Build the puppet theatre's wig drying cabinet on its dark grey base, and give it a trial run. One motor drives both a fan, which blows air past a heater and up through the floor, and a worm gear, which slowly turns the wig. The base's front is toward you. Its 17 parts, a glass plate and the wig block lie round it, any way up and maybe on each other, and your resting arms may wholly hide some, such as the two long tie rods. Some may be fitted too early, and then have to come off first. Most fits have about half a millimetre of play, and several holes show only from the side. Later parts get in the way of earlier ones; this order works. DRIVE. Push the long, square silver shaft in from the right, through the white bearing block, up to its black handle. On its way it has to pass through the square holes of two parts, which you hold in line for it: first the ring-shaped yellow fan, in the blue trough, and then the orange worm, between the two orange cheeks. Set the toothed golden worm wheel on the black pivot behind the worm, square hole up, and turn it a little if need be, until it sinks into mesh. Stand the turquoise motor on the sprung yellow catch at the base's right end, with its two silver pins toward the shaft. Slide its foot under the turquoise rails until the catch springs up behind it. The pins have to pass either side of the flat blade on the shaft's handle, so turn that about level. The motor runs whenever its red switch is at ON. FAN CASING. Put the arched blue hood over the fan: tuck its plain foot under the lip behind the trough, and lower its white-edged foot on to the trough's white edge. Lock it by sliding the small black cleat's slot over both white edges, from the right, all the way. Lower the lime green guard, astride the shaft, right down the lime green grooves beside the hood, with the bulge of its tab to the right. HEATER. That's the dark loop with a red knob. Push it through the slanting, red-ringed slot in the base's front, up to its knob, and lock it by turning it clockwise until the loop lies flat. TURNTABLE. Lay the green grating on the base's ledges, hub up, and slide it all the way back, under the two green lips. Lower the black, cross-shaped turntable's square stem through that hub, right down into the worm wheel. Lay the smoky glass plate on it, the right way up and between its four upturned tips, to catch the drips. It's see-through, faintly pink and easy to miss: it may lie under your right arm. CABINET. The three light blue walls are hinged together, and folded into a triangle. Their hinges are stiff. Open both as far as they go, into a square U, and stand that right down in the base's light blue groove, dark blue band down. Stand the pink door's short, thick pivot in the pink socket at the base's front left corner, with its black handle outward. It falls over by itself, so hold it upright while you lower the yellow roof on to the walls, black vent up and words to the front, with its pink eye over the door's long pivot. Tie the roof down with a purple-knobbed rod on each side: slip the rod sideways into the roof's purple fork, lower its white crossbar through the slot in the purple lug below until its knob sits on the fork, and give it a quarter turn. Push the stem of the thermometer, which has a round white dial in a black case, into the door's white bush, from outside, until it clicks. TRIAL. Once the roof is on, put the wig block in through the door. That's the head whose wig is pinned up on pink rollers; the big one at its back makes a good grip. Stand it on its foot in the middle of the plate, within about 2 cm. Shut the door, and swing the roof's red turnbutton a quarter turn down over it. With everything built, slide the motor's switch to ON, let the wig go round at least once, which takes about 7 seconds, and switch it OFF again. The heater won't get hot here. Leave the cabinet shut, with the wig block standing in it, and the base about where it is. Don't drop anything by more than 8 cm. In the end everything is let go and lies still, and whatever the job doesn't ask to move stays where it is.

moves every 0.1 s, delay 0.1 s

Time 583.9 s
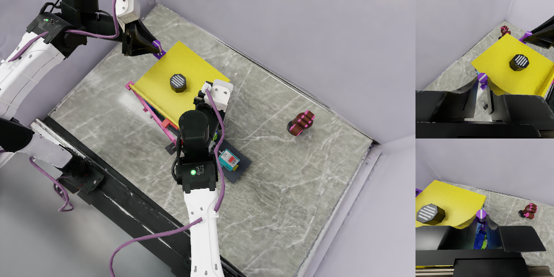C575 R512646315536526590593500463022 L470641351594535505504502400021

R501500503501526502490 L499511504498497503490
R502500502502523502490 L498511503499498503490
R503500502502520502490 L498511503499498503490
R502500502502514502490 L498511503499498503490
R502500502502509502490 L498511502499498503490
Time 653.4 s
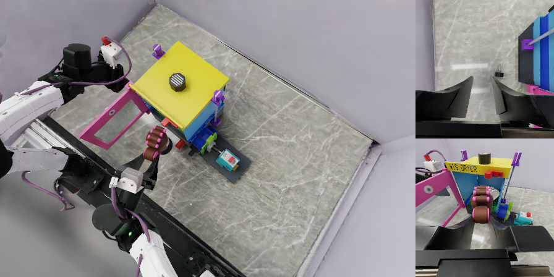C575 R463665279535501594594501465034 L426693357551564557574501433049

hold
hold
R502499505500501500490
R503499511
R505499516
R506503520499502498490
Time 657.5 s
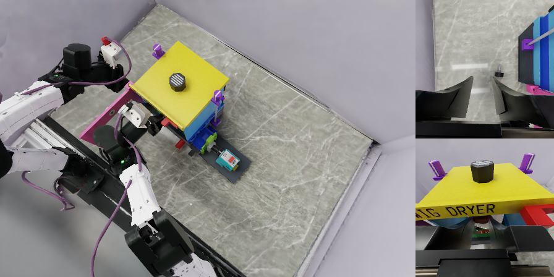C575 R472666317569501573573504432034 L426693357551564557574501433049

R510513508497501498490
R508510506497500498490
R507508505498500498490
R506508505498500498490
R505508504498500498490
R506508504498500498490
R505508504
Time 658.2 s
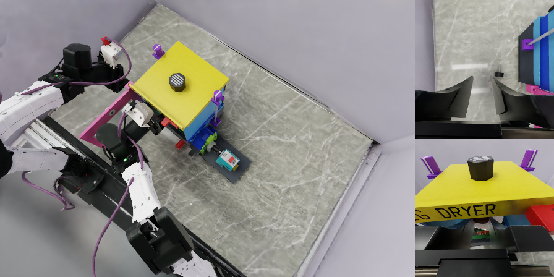C575 R474668318569501572572503431034 L426693357551564557574501433049

R504506503
R502504501
hold
hold
hold
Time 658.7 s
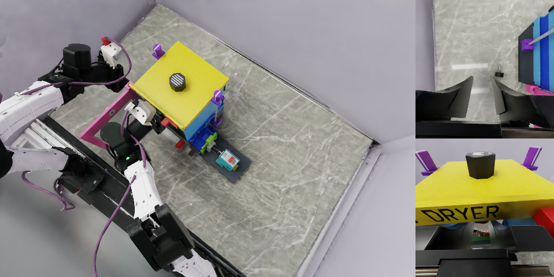C575 R475669320570501572572501430034 L426693357551564557574501433049

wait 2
R500503499
R500504499
R499505499
R499507499
R500507499
R501507499
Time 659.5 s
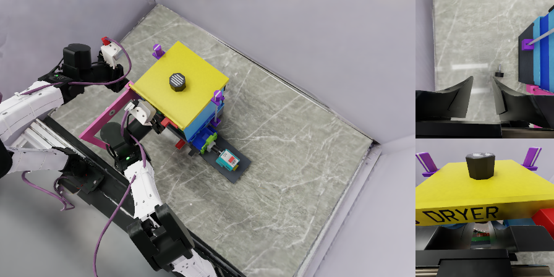C575 R475669320569501572572502431034 L426693357551564557574501433049

R501506499
R501506499
R501506499
R501506499
R500505499
R500503499
hold
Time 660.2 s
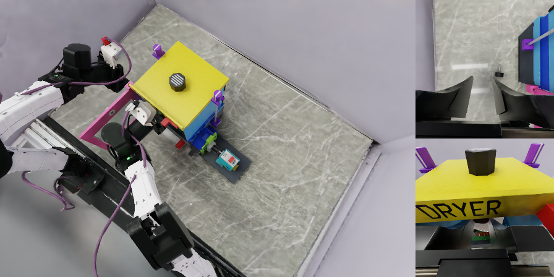C575 R475671320569501572572501431034 L426693357551564557574501433049

hold
hold
R500500500
hold
R501501501
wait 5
R500501500500500500514
R500501500500500500514
R500501500500500500513
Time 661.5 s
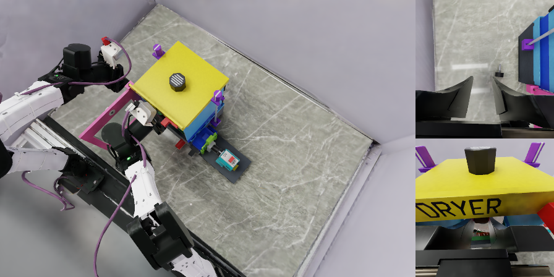C575 R475671320569501572572502431040 L426693357551564557574501433049

R500502500
R500503500
R500503500
R500502500
R500503500
R500502500
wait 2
R496501494
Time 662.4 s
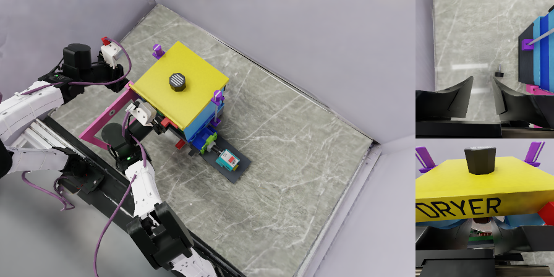C575 R475671320569501572572502431047 L426693357551564557574501433049

R491501489
R487501485
R483498482
R480494478
R481492477
R484489471502496502500
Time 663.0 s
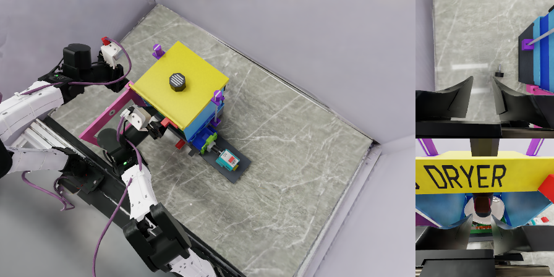C575 R471674317569502573573499431047 L426693357551564557574501433049

R486486467503493503500
R491482471504493503500
R489472476507492506500
R489470481509491508500
R490474480507490507500
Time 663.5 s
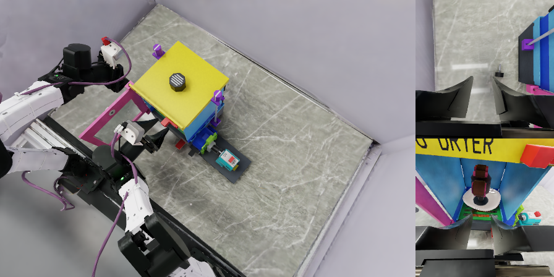C575 R467678306563503577577492437047 L426693357551564557574501433049

R489476482507490506500
R489476488507492507500
R490477490507494507500
R492478491507494506500
R492478489506494506500
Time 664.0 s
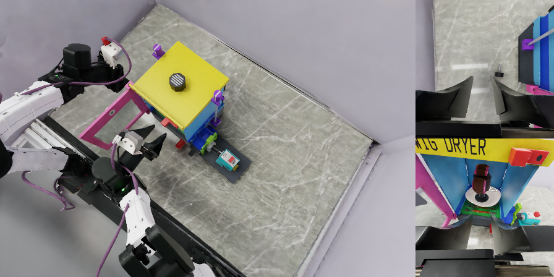C575 R465677301557503582582493444047 L426693357551564557574501433049

R492478488506494506500
R491476489507494506500
R492477491506495506500
R493479493506496506500
R495479496506497506500
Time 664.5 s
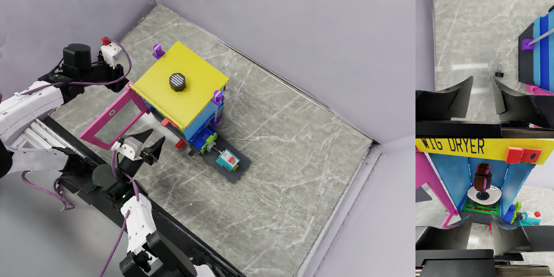C575 R464677298552503585585494448047 L426693357551564557574501433049

R496479496506498506500
R496479496506498506500
R496479497506499506500
R496481497505499505500
R497487498504499504500
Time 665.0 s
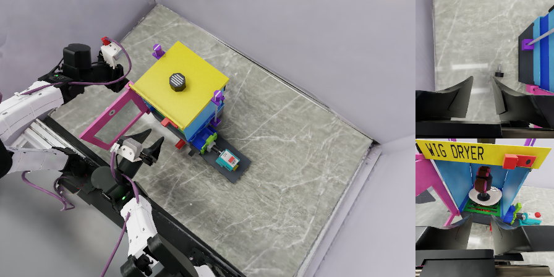C575 R463674297551502586586497449047 L426693357551564557574501433049

R498495500
hold
R500502501
R500502501
R500502501
R500502500
R500502500
R500502500
R500502500
R500502500
R500502501
R500502500
R500502500
hold
R500502500
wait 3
R504498493503500506489 L499492490502504498460
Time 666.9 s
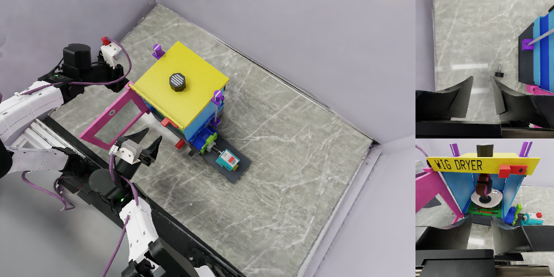C575 R462671297550501587587502450047 L426693357551564557574501433049

R509493485506500513489 L499485479503508496460
R512489478509500518491 L498477467504513494462
R513480475512500522500 L497474459504516492488
R510478480512500520500 L498482462502516494500
R510483481511501520500 L499487459500517494500
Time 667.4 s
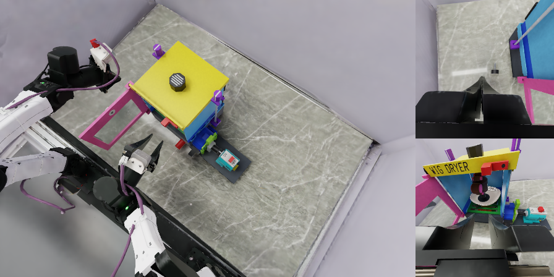C575 R465669291549502587586517451036 L425683350560556558569501427000

R512488481510501519500 L501490456499519494500
R511491482508501516500 L500493459499517495500
R513488482509501517500 L501489457500518494500
R513487483510502519500 L501488455500519494500
R512491485509502517500 L501492458498518495500
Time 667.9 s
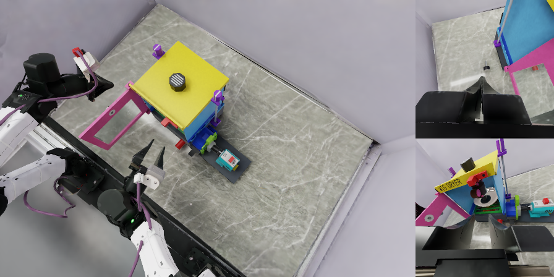C575 R468665285548502588580541455036 L424674339573547550556501417000

R513491485509502517500 L501491456498519494500
R513491486509501518500 L502488454499520493500
R513493487508501516500 L502488458499518493500
R514491488509501517500 L503481456501519492500
R514492489509501518500 L503477454501521492500
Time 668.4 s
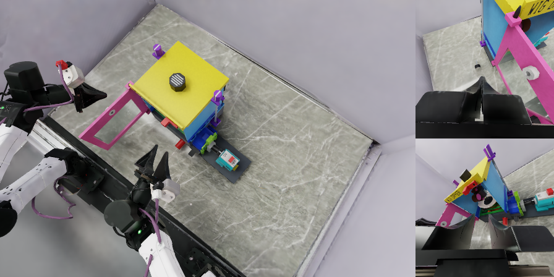C575 R472661280548502588569562461036 L422669326583540538542501409000

R513495491508501515500 L503478460501519492500
R515494492509501517500 L503476458501519491500
R517493493510501520500 L504477454500520490500
R519491492511500523500 L503478456500519491500
R521490492512500524500 L504478458500517491500
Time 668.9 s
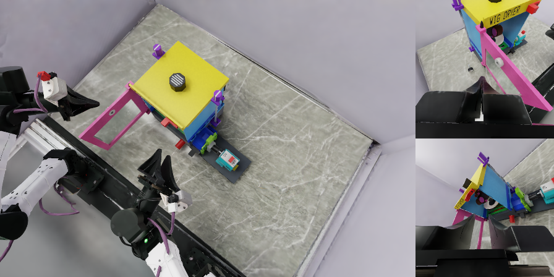C575 R476658276548501588553579470036 L421660315591533526526505403000

R520491492512500524500 L506487468498513492500
R519494492512500524500 L506493476496509493500
R518496493511500523500 L506495483496506494500
R517496493511500522500 L505494488496504494500
R514497495508500517500 L504493491496503494500
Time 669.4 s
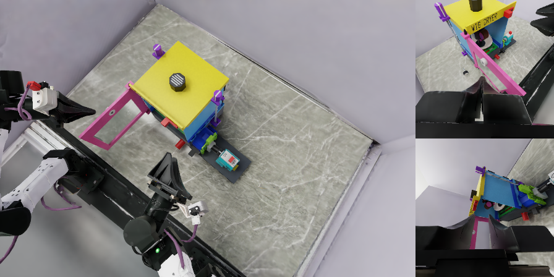C575 R482653273547501588529594484036 L421658308594530516515506401000

R511498496507500515500 L504493492496503494500
R510500497505500512500 L503494494497502495500
R511501497505500511500 L503496496497501497500
R510502497504500509500 L502498498
R510501497504500509500
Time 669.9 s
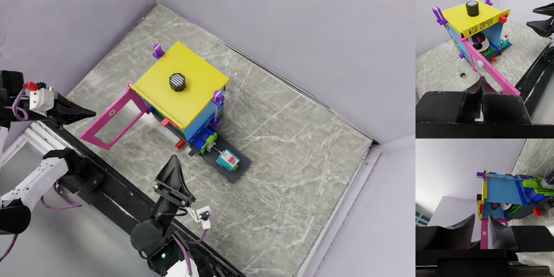C575 R486650271547500588508600495036 L422656306596526513513503401000

R510500497504500509500
R509501497503501507500
R507503498501501504500
R505504499
R504506500 L499500502
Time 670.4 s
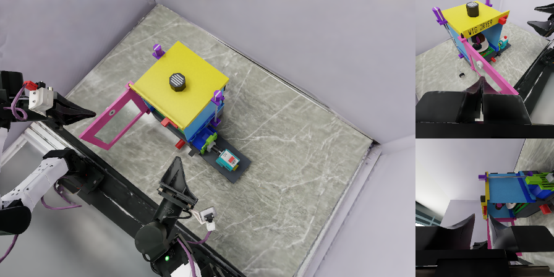C575 R488649270547500589499600501036 L422656305596526513513501401000

R504505500
R504505500
R504504500
R503503500
hold
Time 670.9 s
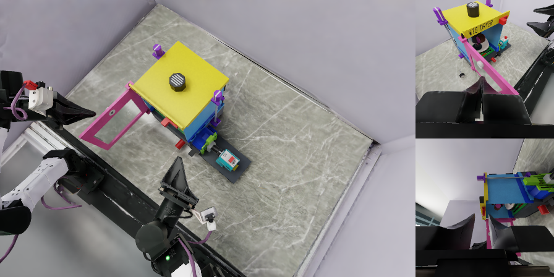C575 R488650270547501588498600500036 L422656306596526513514501401000

hold
hold
hold
hold
hold
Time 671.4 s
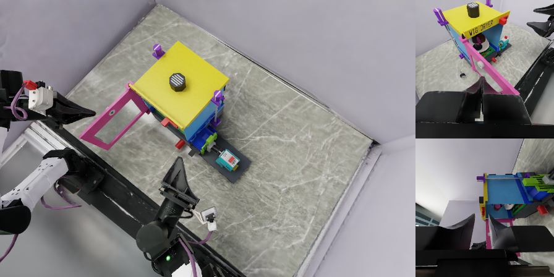C575 R489650270547501588499600500036 L422656306596526513513502401000

L505501494500501500500
L510502490
L514502486
L516505486499497500500
L518504491497492500500
